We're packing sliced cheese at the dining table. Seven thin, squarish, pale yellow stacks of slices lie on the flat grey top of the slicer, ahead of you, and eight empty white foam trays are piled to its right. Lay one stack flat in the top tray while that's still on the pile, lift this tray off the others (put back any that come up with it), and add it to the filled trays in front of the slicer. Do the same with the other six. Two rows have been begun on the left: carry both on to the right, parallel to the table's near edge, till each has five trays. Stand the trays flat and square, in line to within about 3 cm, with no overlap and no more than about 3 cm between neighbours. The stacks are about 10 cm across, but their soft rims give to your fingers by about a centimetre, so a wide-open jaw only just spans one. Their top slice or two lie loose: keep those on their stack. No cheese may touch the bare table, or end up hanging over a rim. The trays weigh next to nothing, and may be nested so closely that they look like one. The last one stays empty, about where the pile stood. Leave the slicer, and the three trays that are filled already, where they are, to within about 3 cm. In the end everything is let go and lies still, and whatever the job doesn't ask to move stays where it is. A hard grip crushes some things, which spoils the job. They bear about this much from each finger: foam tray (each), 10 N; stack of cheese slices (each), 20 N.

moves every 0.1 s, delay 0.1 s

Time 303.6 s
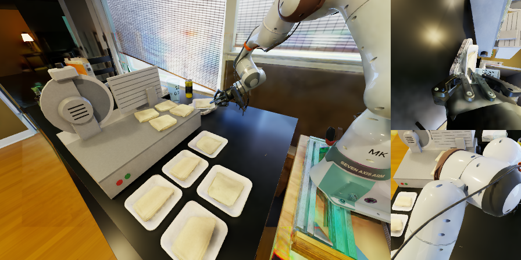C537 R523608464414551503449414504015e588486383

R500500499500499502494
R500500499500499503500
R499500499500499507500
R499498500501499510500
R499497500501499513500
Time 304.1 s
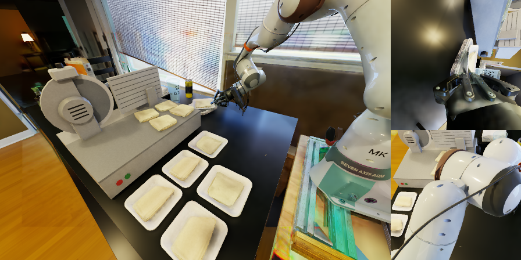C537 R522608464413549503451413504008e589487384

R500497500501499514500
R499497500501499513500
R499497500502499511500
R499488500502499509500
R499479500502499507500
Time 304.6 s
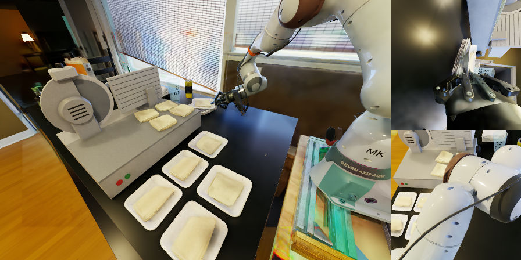C537 R522609464408539503461408504008e592490386

R500470500502499507500
R500463499502499507500
R501467498502500506500
R502473496501500505500
R503480494501500504500
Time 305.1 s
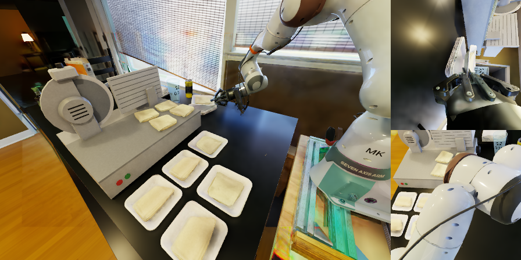C537 R522603466406535503465406502008e593489386

R503485491500499504500
R503486491500499504500
R503487491500499503500
R503488492
R503490494
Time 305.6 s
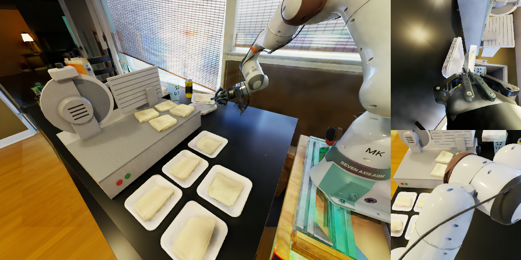C537 R522601465406533503467406502008e593488386

R501493496
R500497498
hold
R499503500
R499503501
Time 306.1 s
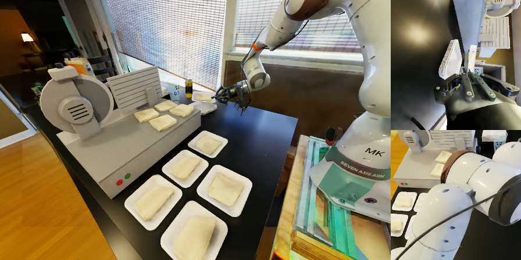C537 R523598463405532503468405501008e594486384

R500503502
R500503502
R500503502
R500503502
R500503502
R500503502
R500503502
R500503502
R500503502
R500502503
R499501503
R499500503
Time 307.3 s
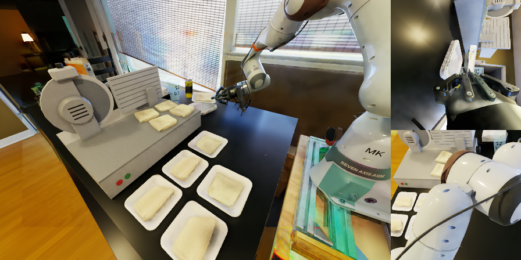C537 R523599463405532503468405502008e594486385

R499500502
hold
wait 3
R507501492500498500500
R515501483500495499500
R525502472500492499500
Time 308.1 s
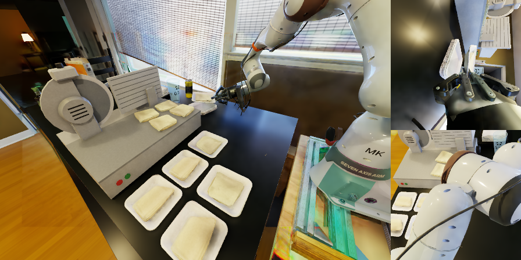C537 R523599464405532503468405501008e595487385

R532501461500488498500
R533498459499488499500
R534494455499488499500
R534491453500487499500
R532489453500488499500
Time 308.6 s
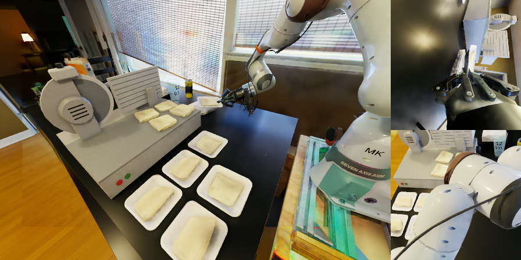C537 R533603455407535492465406497008e597486385

R533488451500487499500
R534488450500487499500
R532488452500488499500
R530488449500488499500
R528487446500487499500
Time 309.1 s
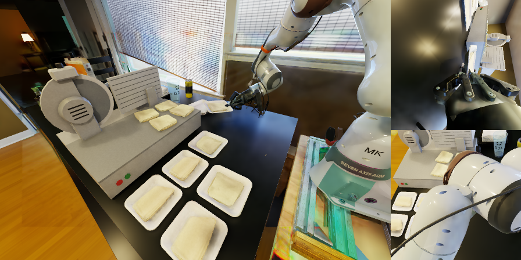C537 R544604442410538479463407491008e599483384

R525487447500487500500
R522487444500487500500
R519487442500487500500
R516487443499487500500
R512486441500487500500
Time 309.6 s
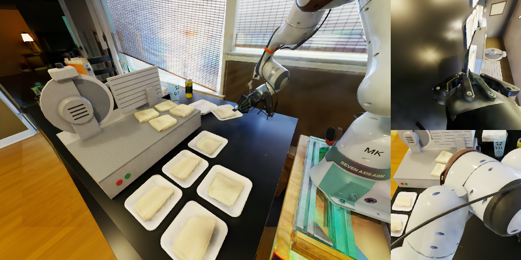C537 R552604427415539466464408486008e600479381

R509486439500487499500
R507486441500488499500
R506486439500487499500
R506487439501487499500
R507487442501488499500
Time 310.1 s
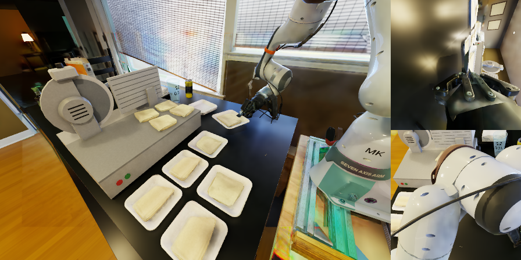C537 R554604408421540453466408480008e599475377

R508488441501488499500
R508489440501487498500
R509491443502488498500
R508491443502488498500
R509491442503488498500
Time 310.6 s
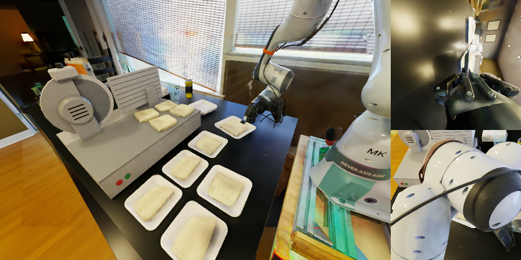C537 R555603392428539443469408476008e598471373

R509491444503488498500
R509491445503488498500
R508491449502489498500
R508491455502490498500
R508491460502491499500
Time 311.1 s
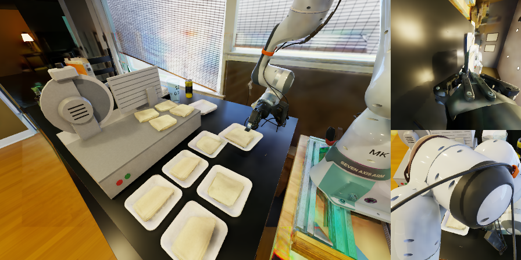C537 R556603375437541434471409471008e595467368

R507492468502493499500
R507492472502494499500
R506492475502495499500
R506492477502495499500
R506493478502495499500
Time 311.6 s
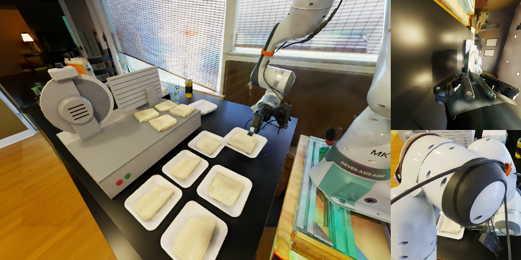C537 R557603368441541431472409470008e595465366

R506493478502495499500
R506493478502495499500
R506493479502495499500
R506493483502496499500
R505493486502497500500
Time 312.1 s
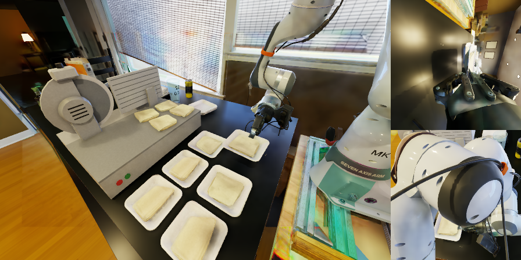C537 R557603364443542429473409468008e595464364

R505493488502497500500
R505493489
R504493490
R502494494
R501497497
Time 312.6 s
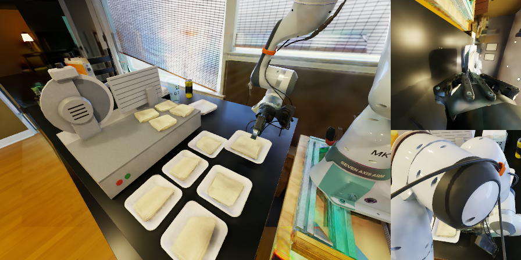C537 R558601362445543428474410466008e595462362

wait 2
R500502501
R500502501
R500502501
R500502501
R500502501
R500502501
R500502501
R500502501
R500502501
R500502501
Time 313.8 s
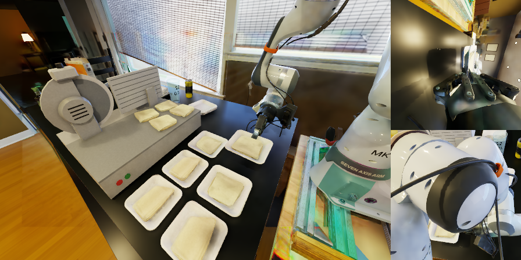C537 R558600361445543428474410466008e596461361

R499501502
R499500502
R499500502
hold
hold
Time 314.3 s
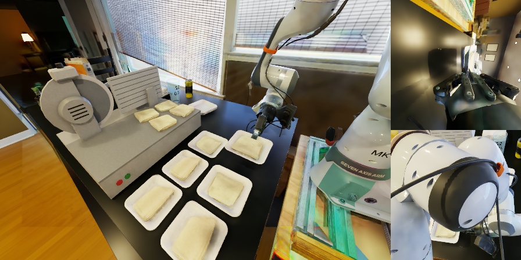C537 R558601361445543428474410466008e595462362

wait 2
R498507498500501499500
R496516497502501498500
R495523496503501497500
R493526497504501497500
R493524497504501498500
R494521498506501498500
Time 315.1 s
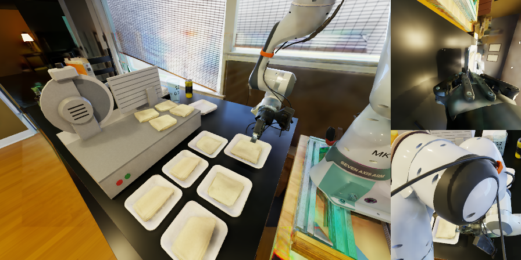C537 R558606360448546429470411464008e593463363

R496518500507501498500
R497515501508501498500
R497511500507501499500
R498510499507501498500
R499510498508502498500
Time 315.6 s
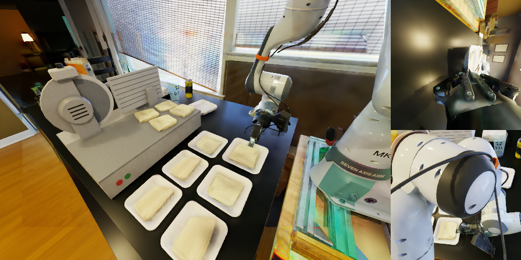C537 R557612361451553431466415459008e590465363

R500511497509502497500
R500507496507502498500
R500503496506501500500
R500499497504501501500
R500498498504501502500
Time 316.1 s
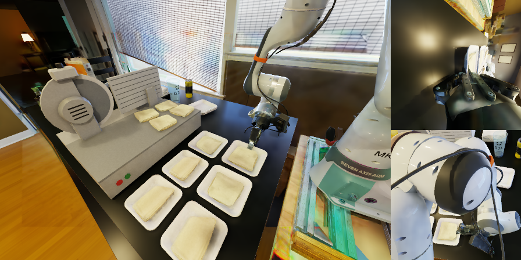C537 R557615360453558433463419456008e589464362

R500497498504502502500
R500497498504502502500
R500497498503501501500
R500496498
R499497499
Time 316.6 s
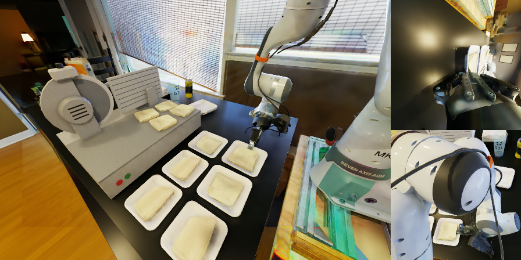C537 R557615360452559435463419454008e589464361

hold
hold
hold
hold
R500502500
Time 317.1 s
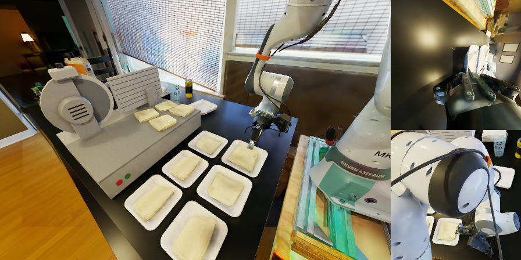C537 R556615360451560436463420453008e590463360

R500502500
R500502500
R500502500
R501502500
R501502500
R501502501
R501502501
R501502501
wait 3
R499500502
R499500502
hold
hold
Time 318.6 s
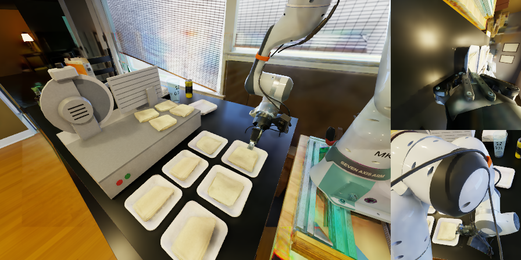C537 R556615360452560436463420453008e590463361

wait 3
R501497500500500500509
R501495500500500500509
R505490506500500500506
R509485511
R513475516
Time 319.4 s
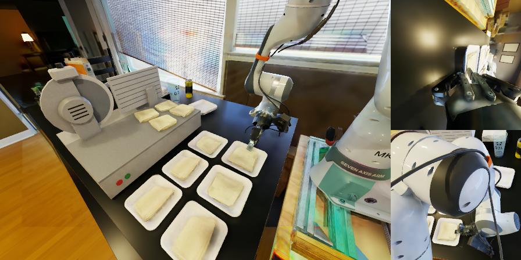C537 R557615361452560436463420453017e590463360

R515466518500501500500
R509456526501502498500
R504450534503504497500
R496457540503504496495
R491467543503504496495
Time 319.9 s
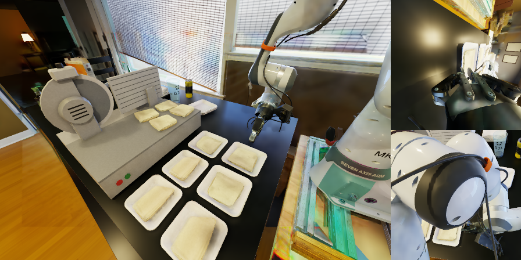C537 R560606373452564440460423450016e595459356

R489479542502503496500
R493488528500502496500
R493493528499502496500
R493496531499502495500
R491498539500502495500
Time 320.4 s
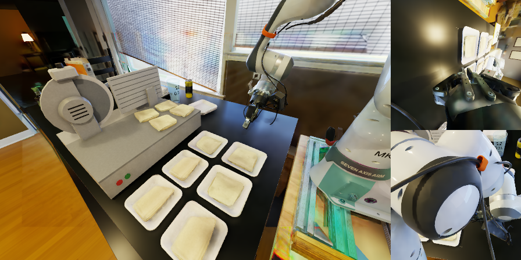C537 R556601386451568446456427448012e597457354

R494499530499501495500
R493499532499500495500
R493500534499501495500
R491499540500501494500
R494499530499501495500
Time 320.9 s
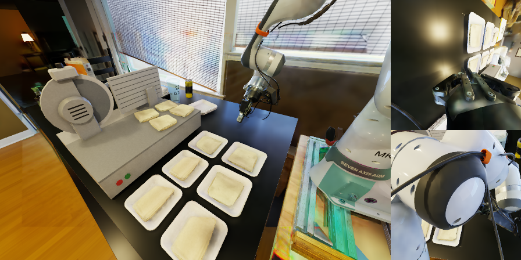C537 R552601400452572450452430446012e594460358

R494499532499501495500
R493499535499501495500
R492499542500502494500
R495499532499501495500
R494499533499501495500
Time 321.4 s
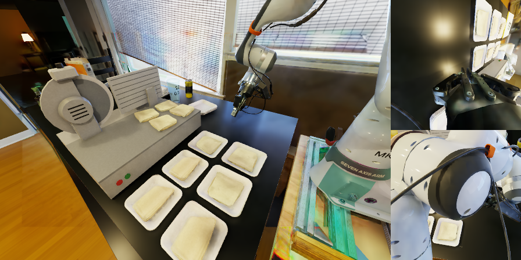C537 R548600415453576454448435445012e590464362

R494499535499501495500
R492499542500502494500
R495499532499501495500
R494500533499501494500
R494500536499502494500
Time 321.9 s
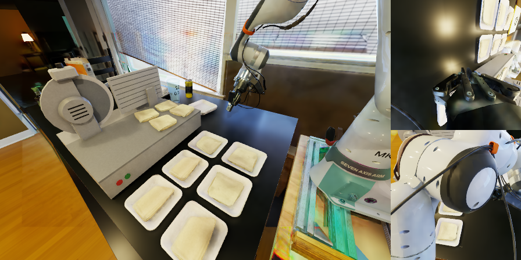C537 R544600428455578458445438444012e587469367

R492500542500502494500
R495500532499502495500
R495500534500501494500
R495500537500502494500
R493499544500502494500
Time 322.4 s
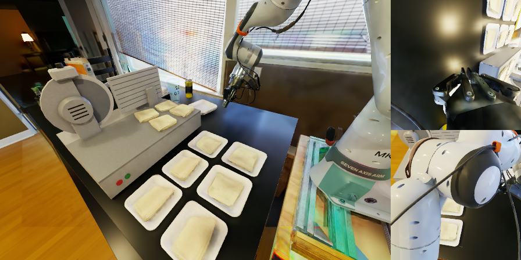C537 R540600441457582462441442443012e584474371

R495499533499502495500
R495500535499502494500
R495501538500502494500
R494500545500502494500
R497500535500502495500
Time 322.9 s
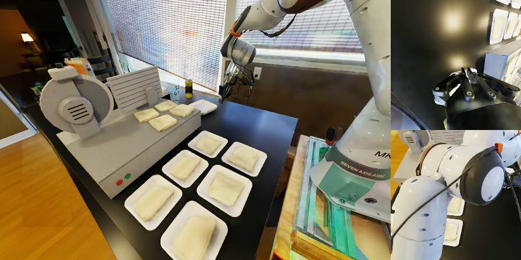C537 R536600455459585466438447443012e582482376

R496501537500502495500
R495503538500502494500
R494502540500502494500
R497502531499502495500
R496505526498502496500
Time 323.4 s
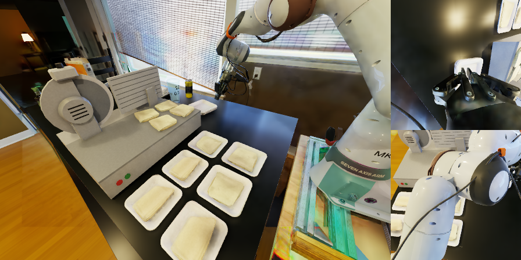C537 R532600467461587470435451442012e580490381

R496508521498502496500
R495508519498501496500
R496506516498501497500
R497506513498501497500
R498505511498501497500
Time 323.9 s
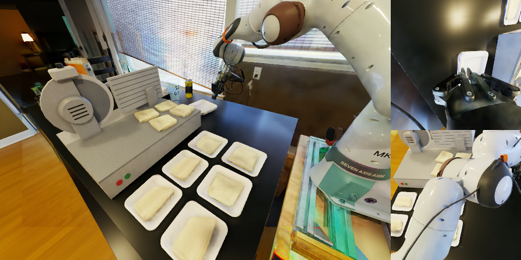C537 R528603473462588470434452442012e579499385

R499504509498501498500
R499503508498501498500
R499503507497502498500
R499503507497502498500
R500502506497502498500
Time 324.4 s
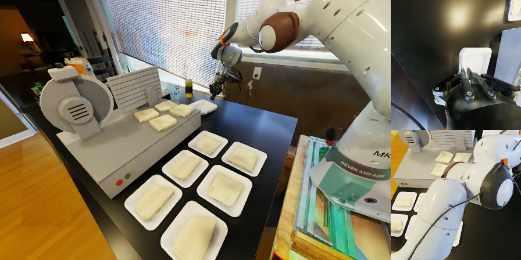C537 R526605475463588470434452442012e578503386

R502500504498501499500
R504499503
R505497502498502499500
R505496502498502499500
R505496502498502499500
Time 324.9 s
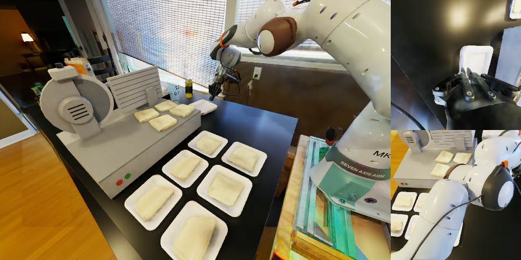C537 R525606476463588470434453442012e579506387

R505497501
R504498500
hold
hold
hold
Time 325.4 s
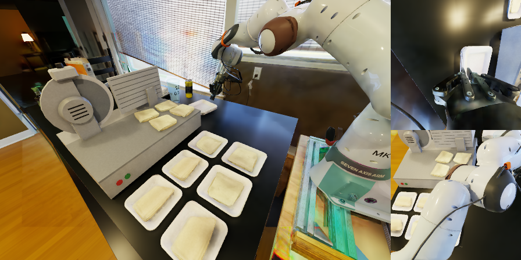C537 R526605476463588469432452444012e580506388

hold
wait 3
R496504501
R494507501
R492509501
R492510500
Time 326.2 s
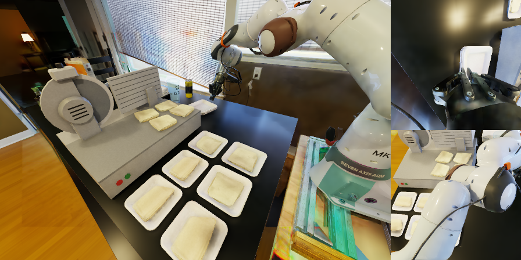C537 R525606476463588469432452444012e580506388

R493510500
R494509500
R495508501
R495507501
R496506502
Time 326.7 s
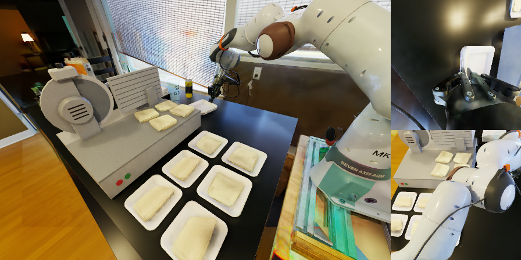C537 R524609475464588468433452444012e579509388

R496505502
R496503503
R496503503
R496503503
R496503503
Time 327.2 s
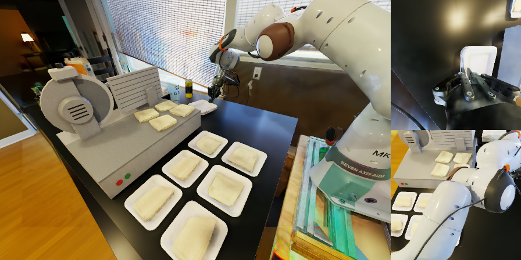C537 R524610475464587468433452444012e579509388

R496503503
R497502502
R498501501
hold
hold
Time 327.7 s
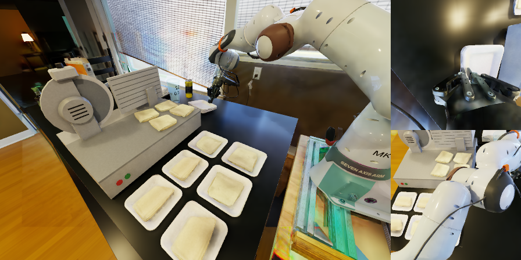C537 R523611475464588469432453444012e578510388

hold
hold
hold
hold
hold
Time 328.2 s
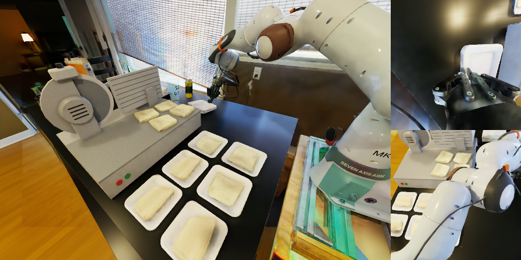C537 R522611476463588469432452444012e578510388

hold
R502500499499500500495
R502500499499500500495
hold
hold
hold
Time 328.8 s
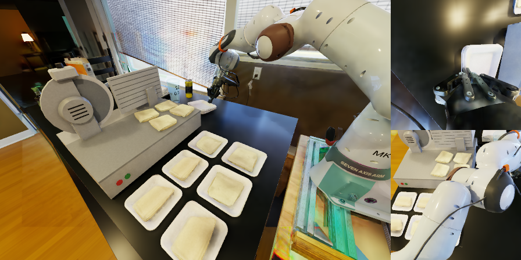C537 R523611476463588469432452444007e578510388

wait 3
R501497500
R502495501
R503493502500499500505
R504491504500499500505
R503490504
R503489504
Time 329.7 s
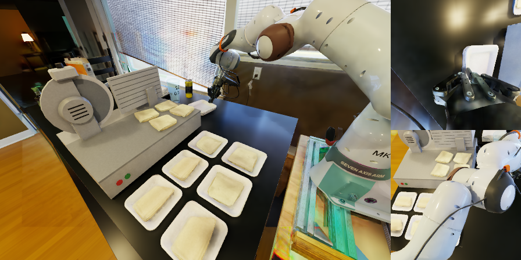C537 R524611476463588469432452445012e579510388

R501491503
R501492502
R500493501
R500494501
R500494501
R500494501
R500494501
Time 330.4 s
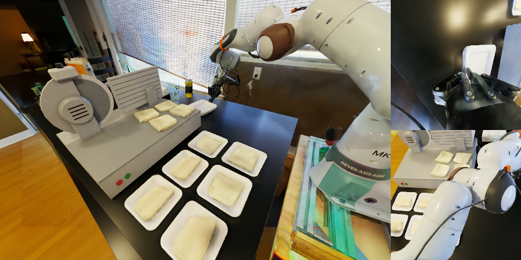C537 R524610476463587469432452445012e579510389

R500496501
R501498500
hold
hold
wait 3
R499503500
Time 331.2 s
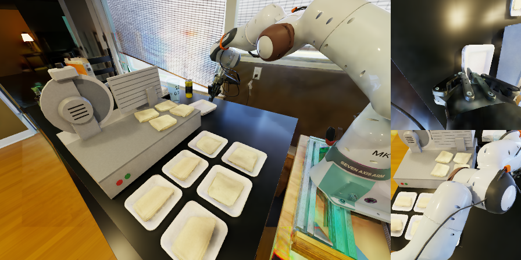C537 R524608477463588469433452444012e579510389

R497505500500498499500
R496506500
R494507500
R493509500
R493510500
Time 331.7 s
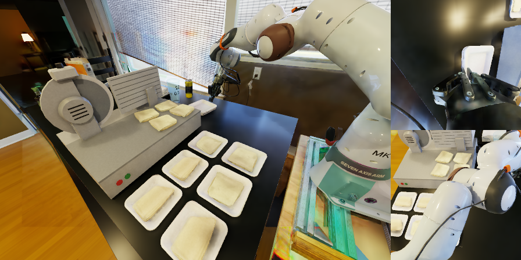C537 R524608476464588468433452443012e579510389

R493510500
R493509501
R494508502
R494508502
R495507503
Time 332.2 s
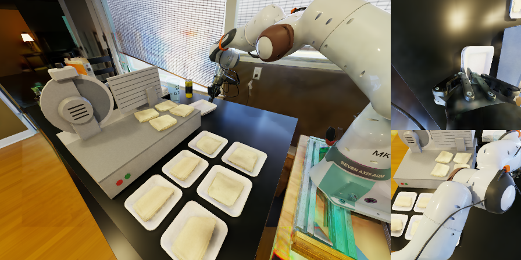C537 R523609475464588467433452443012e579510389

R495507503
R495507503
R496505503
R498503503
R499501503
R500500503
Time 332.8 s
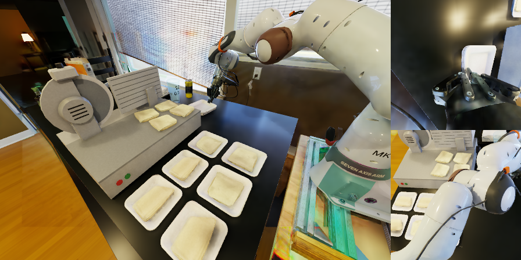C537 R522611475465588467434452443012e579512389

R500499502
hold
hold
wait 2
R501500499500500500495
R501500499500500500495
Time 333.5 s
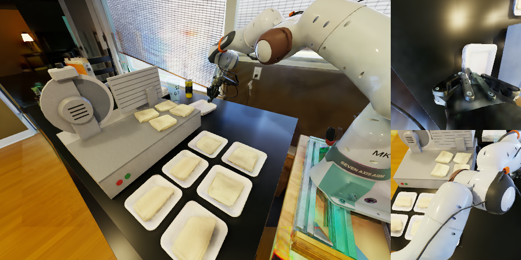C537 R522611476465588468433452443012e579512389

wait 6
R501496499
R500491499
R501487499
R501483499
R501480498
